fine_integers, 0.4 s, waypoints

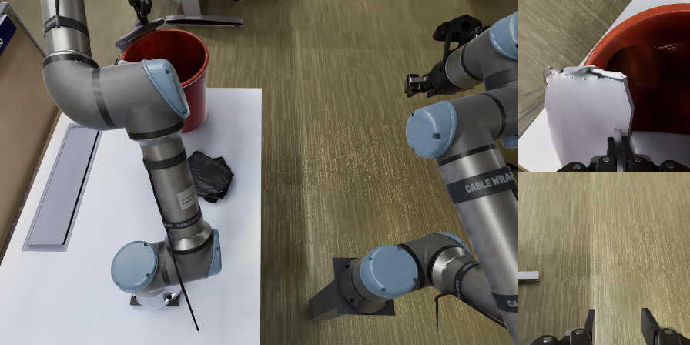R 377 -372 1197, 47 -1 -88, -2 -100 1, 44. L 701 374 1144, -8 6 -99, -75 -66 2, 9. Camera -161 9 1763, 48 0 -88, 2 -100 1
37658,-37177,119706,30394,-290,7507,4399,70074,37359,114395,-28402,12807,1533,868

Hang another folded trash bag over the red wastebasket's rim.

37669,-37188,119708,30389,-282,7510,4451,68211,35421,112140,-28415,12824,2023,0
